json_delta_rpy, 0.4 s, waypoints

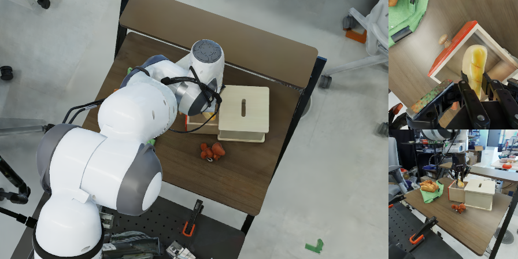R 630 -6 116, -2 -1 -100, 90 -43 -2, 26. Camera 173 -187 1412, 28 13 -95, 43 -90 0

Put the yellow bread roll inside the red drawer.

{"arm": {"position": {"x": 6.3, "y": -0.5, "z": -33.4}, "rotation": {"roll": 0.7, "pitch": -1.3, "yaw": 3.1}}}
